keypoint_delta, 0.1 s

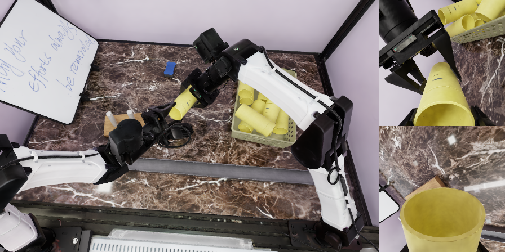R 6 581 395, -53 85 4, 70 46 -54, 52. L -31 565 335, 63 17 76, 31 84 -45, 51. Camera 724, 2 89 46, 100 -2 0

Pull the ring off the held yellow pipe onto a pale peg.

R502501502527518478470481523 L497499493486470518512537483
